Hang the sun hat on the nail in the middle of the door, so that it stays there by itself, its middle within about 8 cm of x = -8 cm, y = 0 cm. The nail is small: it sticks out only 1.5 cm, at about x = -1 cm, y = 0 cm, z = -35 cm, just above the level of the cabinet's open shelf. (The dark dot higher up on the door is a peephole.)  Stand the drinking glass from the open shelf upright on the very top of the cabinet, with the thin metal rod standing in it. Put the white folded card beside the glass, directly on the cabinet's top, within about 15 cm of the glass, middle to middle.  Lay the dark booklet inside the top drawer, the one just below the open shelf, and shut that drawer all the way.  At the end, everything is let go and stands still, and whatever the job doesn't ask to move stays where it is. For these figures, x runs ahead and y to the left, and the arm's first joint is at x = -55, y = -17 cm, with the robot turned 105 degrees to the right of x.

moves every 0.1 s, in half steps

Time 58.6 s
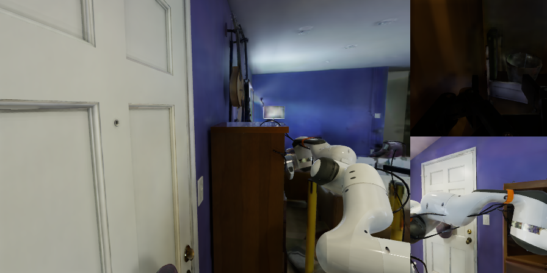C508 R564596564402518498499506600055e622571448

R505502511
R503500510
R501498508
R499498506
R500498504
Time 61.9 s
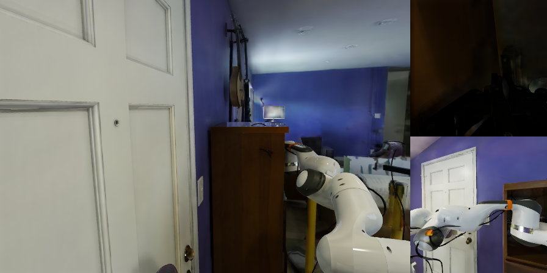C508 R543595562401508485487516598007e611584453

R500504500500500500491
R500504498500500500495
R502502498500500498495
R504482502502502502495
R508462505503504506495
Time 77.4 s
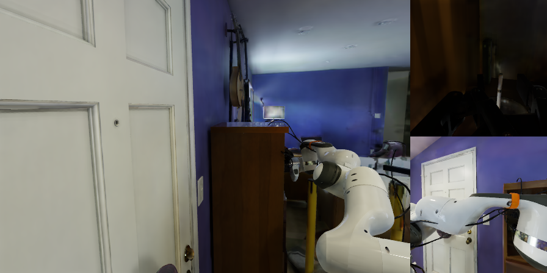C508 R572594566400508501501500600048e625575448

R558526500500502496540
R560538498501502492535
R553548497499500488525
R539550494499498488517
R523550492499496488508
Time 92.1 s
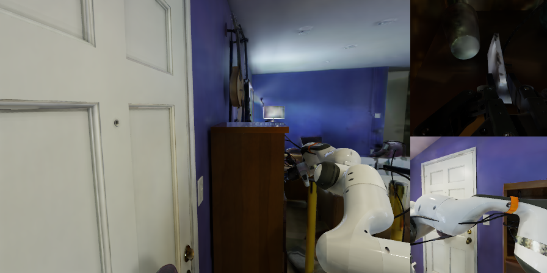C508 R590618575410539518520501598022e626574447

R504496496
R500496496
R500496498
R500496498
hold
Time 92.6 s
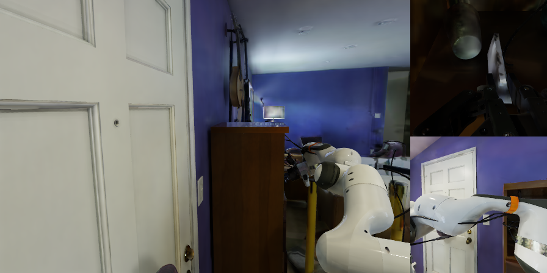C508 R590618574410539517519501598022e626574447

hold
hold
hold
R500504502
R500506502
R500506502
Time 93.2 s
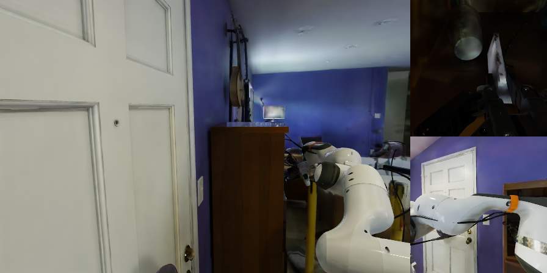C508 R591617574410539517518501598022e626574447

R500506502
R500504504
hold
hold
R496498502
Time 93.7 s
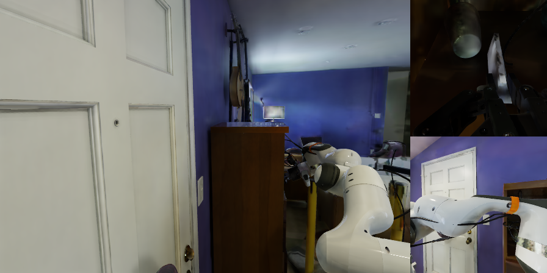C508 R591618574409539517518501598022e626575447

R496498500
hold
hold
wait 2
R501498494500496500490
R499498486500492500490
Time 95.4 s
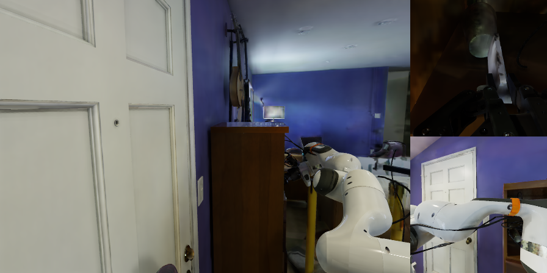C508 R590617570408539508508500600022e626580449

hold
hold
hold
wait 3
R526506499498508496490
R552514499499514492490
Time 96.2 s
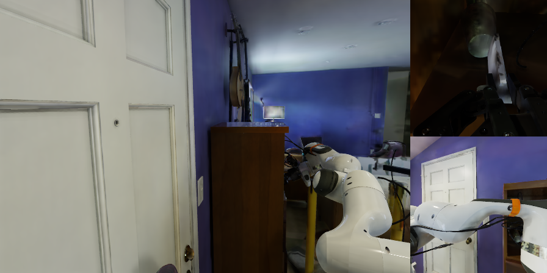C508 R591618570408538509509500600022e626581449

R559522514497524492490
R556526525497532492490
R531524529499530494490
R507518529498526496490
R482510518498516498490
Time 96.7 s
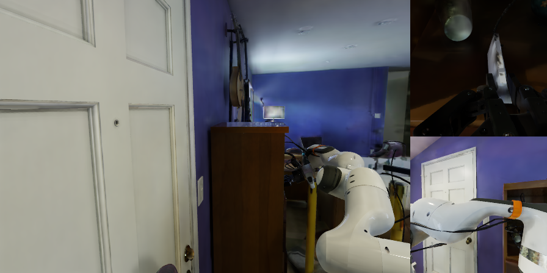C508 R598622576412542521523500597022e628577448

R469504509500508500490
R459500506500504500490
R455498506500502500490
R453498506500500500490
R453498506500500500490
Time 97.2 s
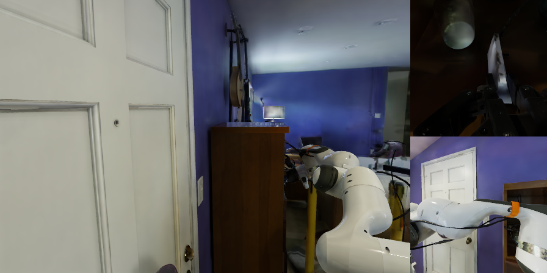C508 R589623577411542518520500598022e625577448

R453496506500498500490
R455496508
R471496509
R475498510500500500490e487504505
R477498512
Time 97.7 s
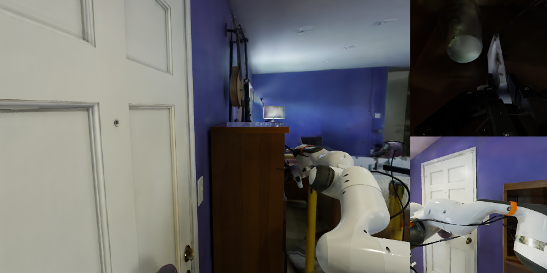C508 R581622576411542515517501599022e622577449

R477500512502500500490
R483502510
R485504509
R487504509500500500490
R487504507e491516505
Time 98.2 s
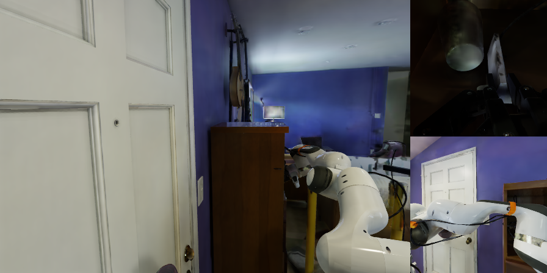C508 R577622577410542514516500599022e620578450

R485502507
R483504506500498500490
R487502505e491518505
R493502505
R500504504
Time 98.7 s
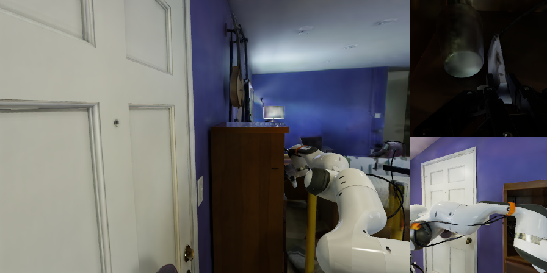C508 R574622578410542513515500599022e618580451

R504502502
R504502500
hold
hold
hold
R525498494
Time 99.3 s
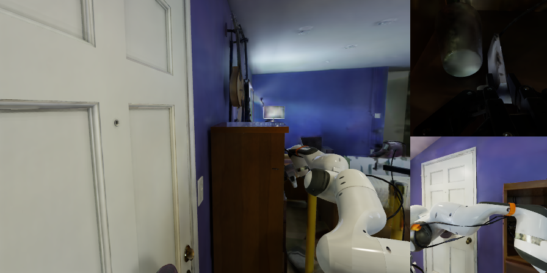C508 R575623578410542513515500599022e619581451

R547494490
R568488486
R578484485500502500490
R586464482500510500490
R588446480500518500490
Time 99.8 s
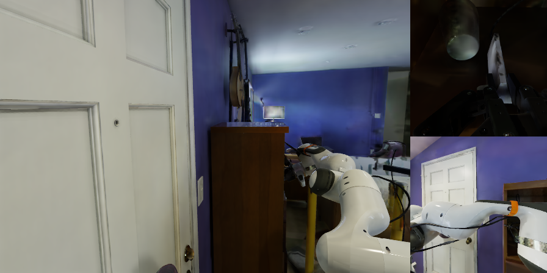C508 R587620577411542516517500598022e623579449

R593418471500524500490
R598394463500532500490
R597382457500538500490
R593380449498542500490
R588382442496544500490
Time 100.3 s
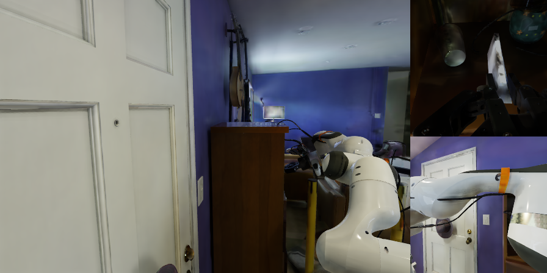C508 R607599574414540532534499594022e630560439

R584388438496548500490
R582390438496550498490
R583392436496550498490
R578388437496548498490
R574384439496546500490
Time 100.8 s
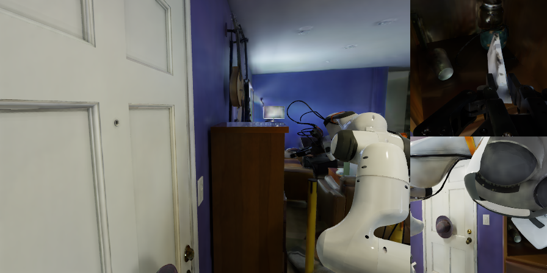C508 R622574568425541552556499583022e628539423

R563378446496542500490
R555374453498538502490
R540368462500530502490
R531364471500524502490
R520360482500518502490
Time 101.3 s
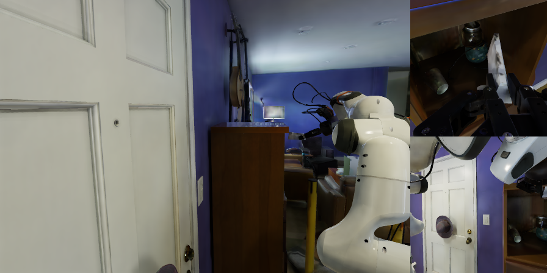C508 R630550562434542562568500573022e623530413

R513356489500512502490
R494362499500508500490
R479366508
R454412524
R436454538
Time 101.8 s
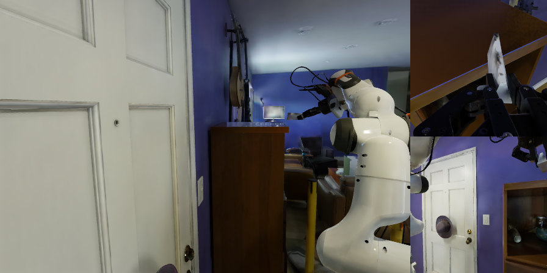C508 R625521561437541566572499569022e621529413

R425492549
R447506545
R449510547
R449508545
R445506545502506500490
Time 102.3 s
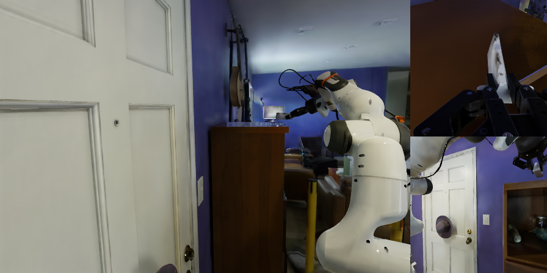C508 R612522568435542564571501571022e618531417

R454504538502506500490
R463508535502506500490
R473510530504506500490
R479512528504506500490
R484514525502506500490
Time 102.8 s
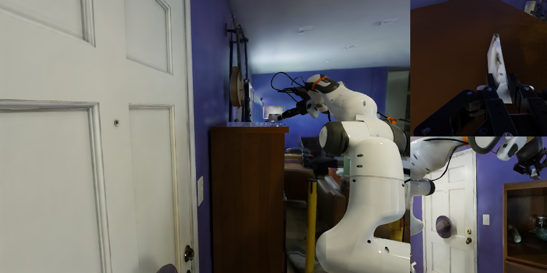C508 R603524572435542564570501571022e616532420

R492510519502506500490
R498512516502506500490
R503514512502508500490
R505520513502508500490
R503524510502506500490
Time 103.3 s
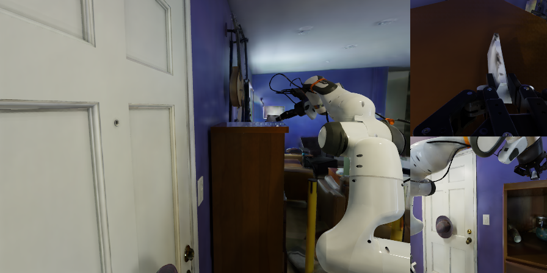C508 R602525573435542564571501571022e615532420

R501528508502506500490
R503524508504506500490
R503518506504506498490
R504512504504506498490
R504508502506504499490
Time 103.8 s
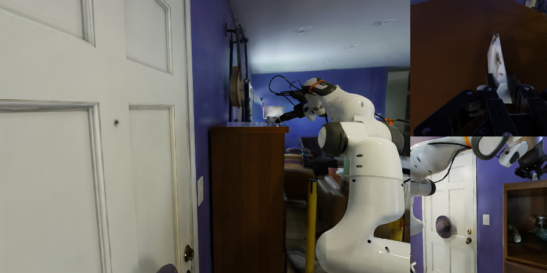C508 R601528574435542564571502570022e615532420

R504508502506504499490
R504508502506504499490
R502508498
R501506494
R499504492
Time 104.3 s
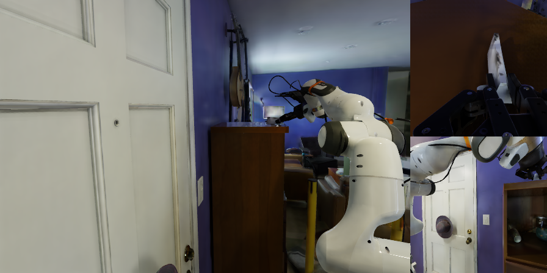C508 R602528575437541566572500569022e615532420

R501502492
R503502494
R504502496
R504502500
hold
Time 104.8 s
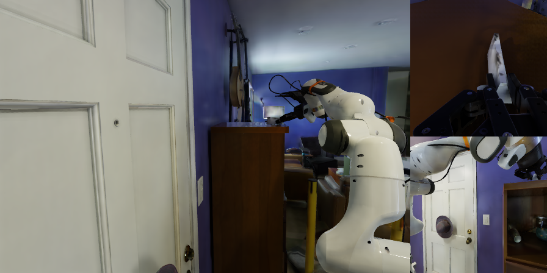C508 R602528574437541566572500569022e614531418

hold
hold
R500500502498500500523
R502500502498500500523
R502500502498500500522
R500500502498500500514
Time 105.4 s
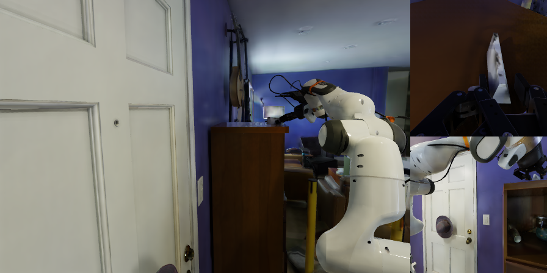C508 R602528574437541566573500569039e615531418

R518488482498500500505
R536474461
R534474461
R543474446500496502500
R548478436500492502500
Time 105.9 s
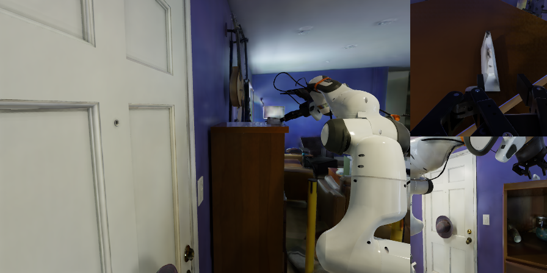C508 R608526571438541567573500568044e616530416

R557484429498490502500
R559512431498486502500
R552538437500482502500
R541554448500482502500
R517574466500482504534
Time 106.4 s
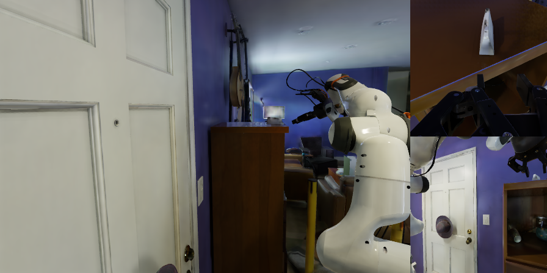C508 R621529560432541561567501574045e620528412

R498582480500482504534
R483590488500482504531
R482566494502486502522
R482566496502486502513
R478568496502486504500
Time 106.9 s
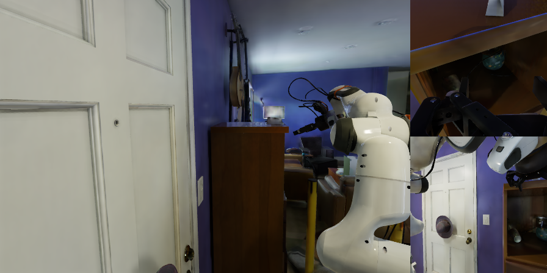C508 R620545558428541555561503579078e621529413

R476580498502484504500
R478560500502486504500
R474562501502484504500
R470566503502482504500
R465576505501480506500
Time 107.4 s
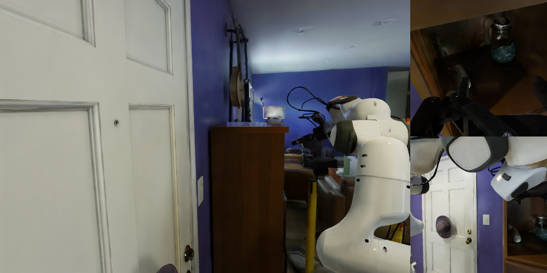C508 R617559558423541549555504584078e623531415

R471556505502484504500
R467560509502482504500
R461562510502480504500
R457572512502478504500
R467554513502482504500
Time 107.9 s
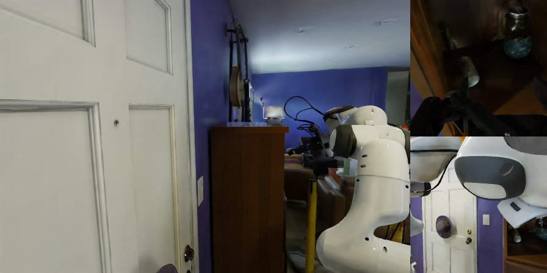C508 R612572559418539541546506588078e625536420

R466558515502480504500
R464560515502478502500
R458568516502476502500
R468552515502480500500
R464556519502480500500
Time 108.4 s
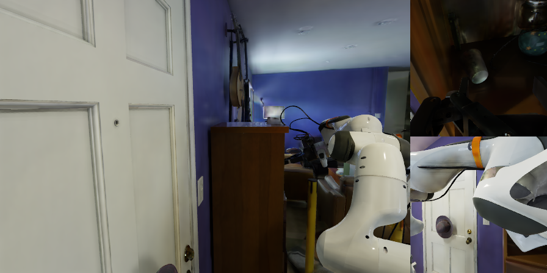C508 R605584561413537532537507593078e627542427

R460558518502478500500
R454568520502474500500
R464552517502480500500
R460554520502480500500
R456556520502478500500
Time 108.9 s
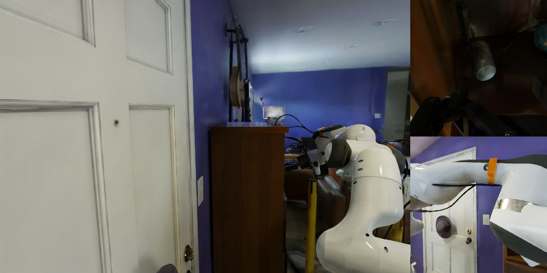C508 R597596563409535523527508596078e628550434

R446562519502476500500
R458546518502482498500
R454548520502482500500
R452546517502480500500
R452544517502480500500
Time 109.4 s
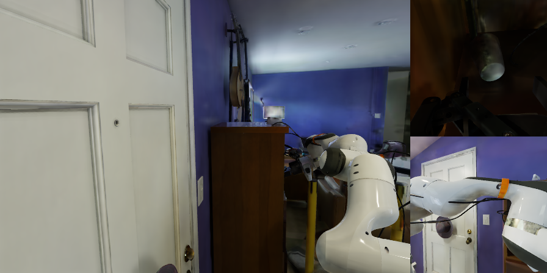C508 R587605565407534513517509598078e627559441

R456544518502482500500
R462538516502484498500
R470530515502488498500
R477522512502490498500
R481516510500490498500
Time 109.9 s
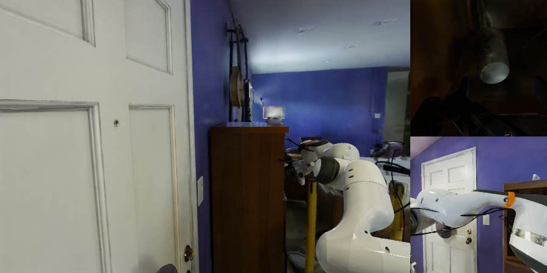C508 R580612567406533507510508599078e624568446

R485512509500492498500
R487512507500492498500
R487512507498494498500
R487514507498494498500
R489512505498494498500
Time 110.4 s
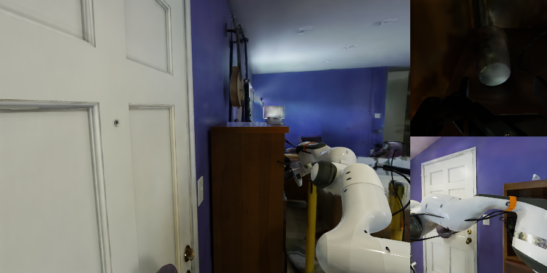C508 R577614567406533505508507599078e623572448

R494508503498494498500
R498504504
hold
hold
hold
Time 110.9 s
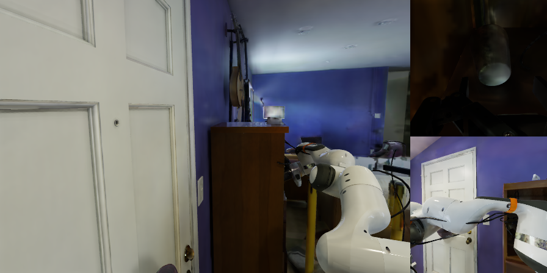C508 R576615568406533503506507600078e622576449

hold
hold
hold
hold
hold
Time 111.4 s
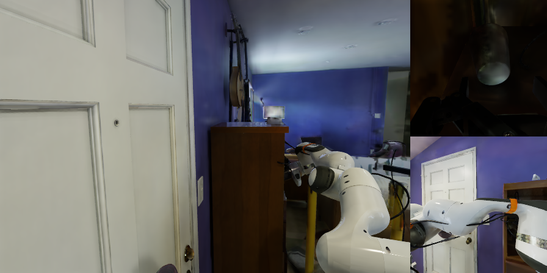C508 R576615568406534502505508600078e622578450

hold
hold
hold
R478510498498500502500
R458520496496498502500
R446524497496496504500
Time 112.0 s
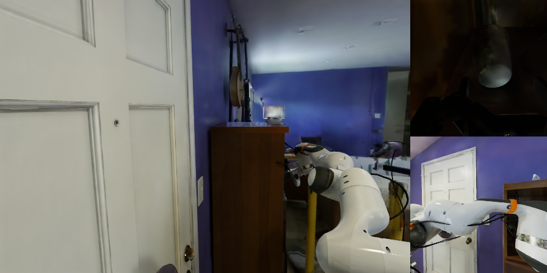C508 R574616568406533501504509600078e621579450

R442526498
R460520502
R467512505
R475508510500504500500
R477506510e492492499
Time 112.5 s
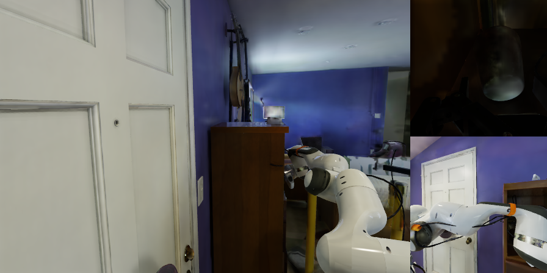C508 R566618567405532497500510599078e618580451

R477506510
R477508510500504500500
R479508508
R479510508
R483508510
